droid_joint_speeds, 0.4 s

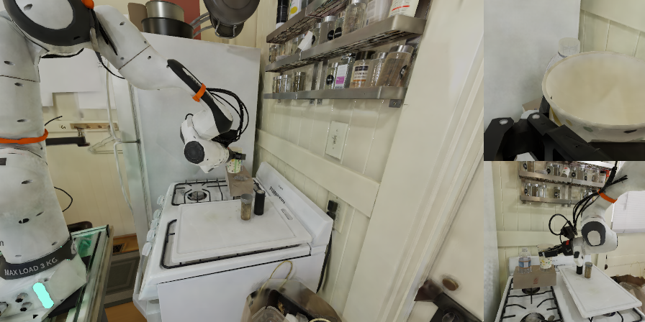R joints 20 8 -8 -132 132 138 30, 632 216 213, 71 65 -28, 68 -74 1, 79. Camera 262 -551 470, 45 84 -32, 89 -46 5

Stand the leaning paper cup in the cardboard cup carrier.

[-0.02, 0.06, -0.02, 0.03, 0.11, -0.06, -0.05, 0.08]
